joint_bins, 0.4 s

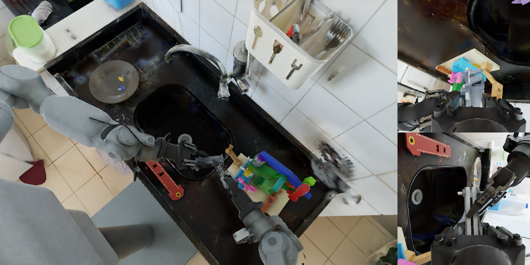R joints 19 25 -90 95 -43 30 29, 449 -71 311, 20 93 -31, -3 32 95, 28. L joints 21 -41 45 -121 109 -19 26, 441 -49 302, 56 -65 -51, 66 72 -20, 29. Camera 293 -157 1080, 23 25 -94, 73 -68 0

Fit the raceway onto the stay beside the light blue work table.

128 128 128 128 128 128 128 0 129 129 128 128 129 130 126 115
